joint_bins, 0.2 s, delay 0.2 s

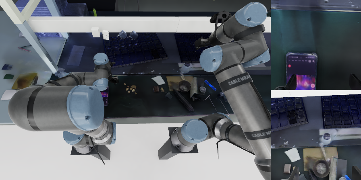R joints -73 -54 -112 -76 81 16, 380 -374 399, 48 -2 -88, -3 -100 1, 88. L joints -89 -84 -139 -40 91 -2, 379 185 55, 12 2 -99, 5 -100 -1, 88. Camera -199 10 920, 52 -2 -85, -2 -100 1

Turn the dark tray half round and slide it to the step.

128 128 128 128 128 128 255 108 101 147 152 144 107 255
